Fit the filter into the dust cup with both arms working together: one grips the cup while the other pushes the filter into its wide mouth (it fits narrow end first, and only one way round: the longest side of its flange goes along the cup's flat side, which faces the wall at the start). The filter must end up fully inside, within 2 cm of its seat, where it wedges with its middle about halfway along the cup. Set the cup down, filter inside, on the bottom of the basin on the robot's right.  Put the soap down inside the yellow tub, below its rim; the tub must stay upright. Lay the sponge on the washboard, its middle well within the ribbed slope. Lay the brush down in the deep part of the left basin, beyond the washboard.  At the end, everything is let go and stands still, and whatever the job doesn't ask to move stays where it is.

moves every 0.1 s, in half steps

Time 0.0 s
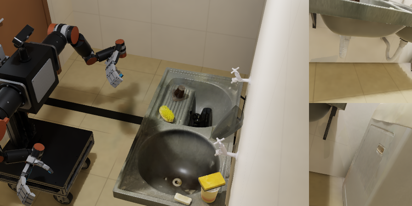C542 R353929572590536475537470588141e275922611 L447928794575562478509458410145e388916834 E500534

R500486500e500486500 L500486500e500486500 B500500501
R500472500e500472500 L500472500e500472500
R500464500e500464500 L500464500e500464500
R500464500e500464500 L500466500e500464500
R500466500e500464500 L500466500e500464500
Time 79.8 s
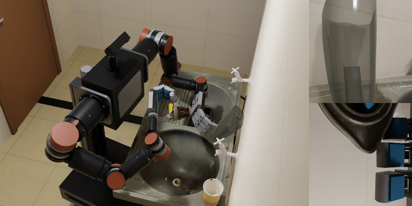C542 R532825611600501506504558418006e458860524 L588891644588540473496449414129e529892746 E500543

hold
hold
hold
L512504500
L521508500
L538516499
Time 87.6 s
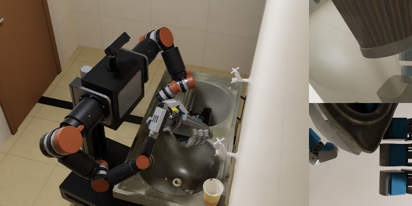C542 R535823588590543509458590489013e437883537 L562837590551415491494507400057e538868694 E500543

R500500500500500500505
hold
hold
hold
R500498500500500500518
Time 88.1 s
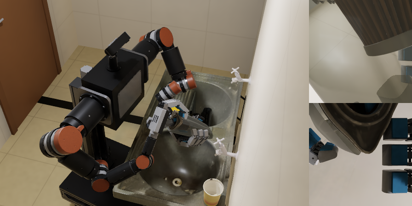C542 R535823588590543509458590489020e437883537 L562837590551415491494507400057e538868694 E500543

R497498499500500500518
R483492498500500500518
R470486496499500503512
R469490494503502514534
R471494493507504526530
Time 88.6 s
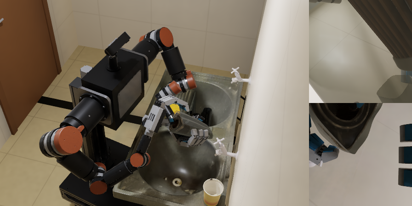C542 R530820587586550510451587491064e435883532 L562837590551415491494508400057e538868694 E500543

R481502490509506541540
R489510488511508549540
R501514493507508537540
R513516495505506529531
R527518499501502515517
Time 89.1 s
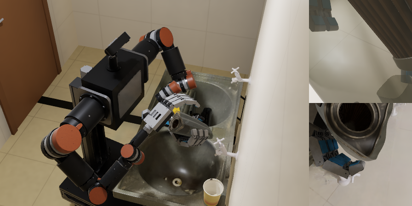C542 R530824585564576511423564502132e437876516 L562837590551415491494508400057e538868694 E500543

R538520502498500501506
R541520505
R544522505
R544520505
R544520505
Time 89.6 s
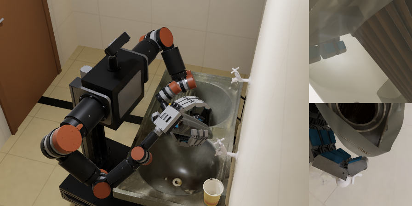C542 R542830586564576511423564501135e440878525 L562837590551415491494508400057e538868694 E500543

R540518506
R537518505
R527514503
R520510503
R517508502
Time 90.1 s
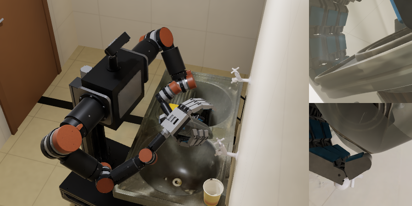C542 R549834587563576512423564501136e443878532 L562838590552415491495508400057e538868694 E500543

R515506503
R514506501
R500500500500500500500 L495494498 B500500500
R500500500500500500500 L494492497
R504504498 L497496499
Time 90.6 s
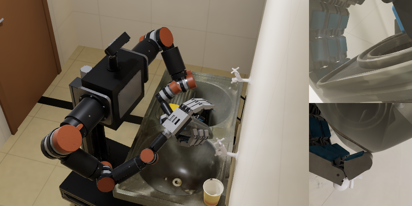C542 R550834587563576512423564501136e444878533 L562837590551415491495508400057e538868695 E500543

R495496498
hold
hold
hold
R493498499
R486494499
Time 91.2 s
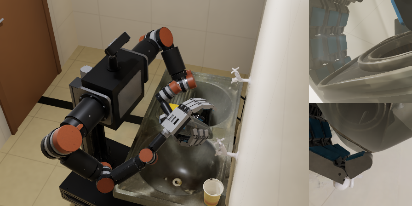C542 R549834587563576512423564501136e443878533 L562837590551415491495508400057e538868695 E500543

R464482497
R447474495
R427466492
R413458491
R421462489
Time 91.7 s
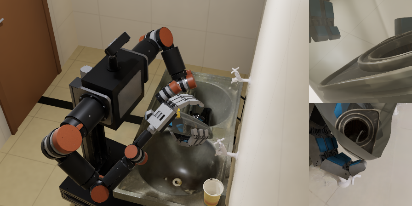C542 R531824585563577512423563502136e438876517 L562837591551415491495508400057e538868695 E500543

R429466491
R449476494
R469486497
R486494499
hold
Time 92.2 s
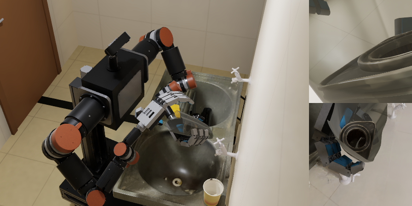C542 R521820584564576511423564501136e435871506 L562837590551415491495508400057e538868695 E500543

hold
hold
R502490492
R504480482
R509460466500496500486 L498502501
R513444452500492500486
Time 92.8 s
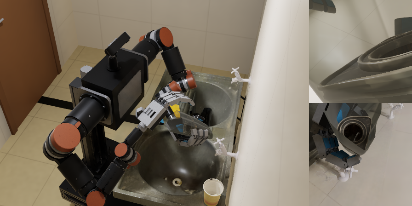C542 R522814579563577514423563499123e437865500 L562837590551415491495508400057e538869695 E500543

R513438445499494498488 L498516513495498503490e513502511
R511438446499496498491 L496530525491498505490e510512522
R508456461500496500494 L492552539486500508490
R507472476 L491576550482498512490
R503486489 L489594554480498518490
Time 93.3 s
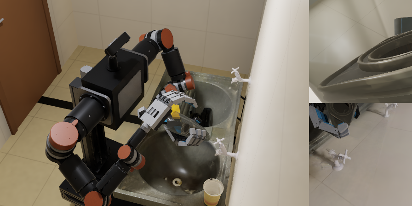C542 R524802569562577516423563496109e438855492 L561851600559419504496493400056e535877705 E500543

R501496497 L488604557478500526490
L489606554480498529490
L490610549480498534490
L489614542479500541490
L488616536481500545490
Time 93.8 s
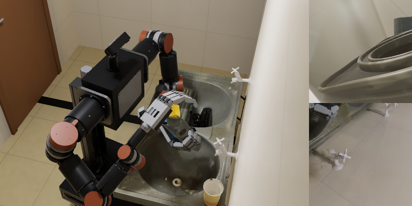C542 R525802568562577516423563496109e438854491 L558880613582447520504471404055e521889722 E500543

L489616529484500550490
L488620525485500556490
L487616514488500561490
L486616508491500567490
L484606500494498567490
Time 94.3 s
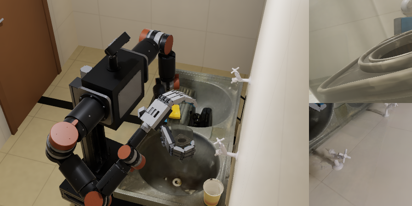C542 R525802568562577516423563496109e438854491 L554913617597505524524467409054e517891728 E500543

L483604493498498567490
L479592486503496564490
L473586483508492564490
L464576481514488563490
L458570482519488560490
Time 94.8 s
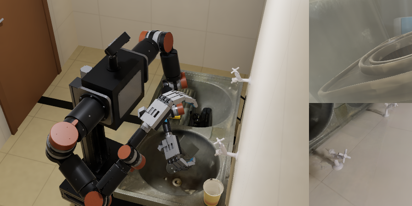C542 R525802568562577516423563496109e438854491 L545938614573559534544497410054e528887720 E500543

L458554482519488547490
L462544484521488539490e487480439
L469526490514492526490e483486457
L479512495508494514490
L490506499505496504490
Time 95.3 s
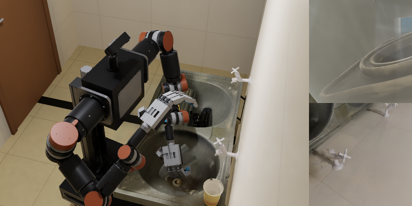C542 R525802568562577516423563496109e438854491 L538947611552571548549521416053e527883708 E500543

hold
hold
hold
hold
L497510499
